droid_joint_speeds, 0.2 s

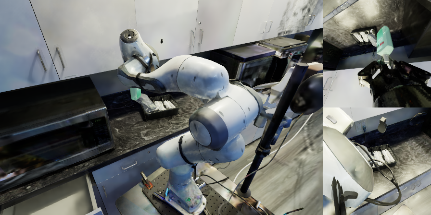R joints -11 -43 8 -141 -20 134 38, 463 -72 676, 56 -36 -74, 54 84 0, 21. Camera -302 401 1071, 61 -55 -57, -66 -75 1

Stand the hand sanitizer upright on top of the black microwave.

[0.43, 0.25, 0.01, 0.37, 0.24, 0.00, -0.42, 1.00]
